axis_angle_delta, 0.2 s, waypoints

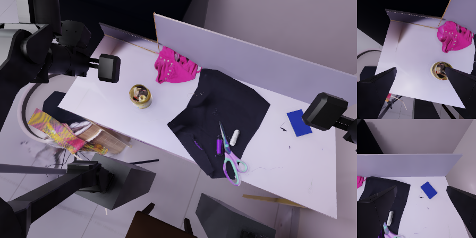R 353 -256 278, 74 -1 -67, -1 -100 0, 86. L 288 338 203, 49 9 -87, 18 -98 0, 86. Camera 99 20 627, 30 11 -95, 37 -93 0

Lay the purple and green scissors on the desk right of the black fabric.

right gripper: 8.6
left position: 0.1 -0.2 -0.2; rotation: -0.41 0.69 0.60 0.1; gripper: 8.6
